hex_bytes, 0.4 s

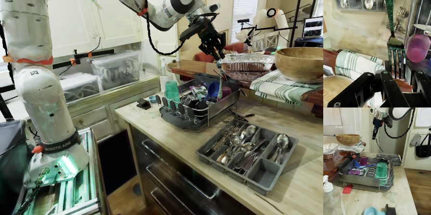R 241 169 799, 46 88 -11, -58 39 71, 23. Camera 495, -4 44 90, 100 10 0

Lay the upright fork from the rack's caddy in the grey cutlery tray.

9665EA98577F8BF832FF1
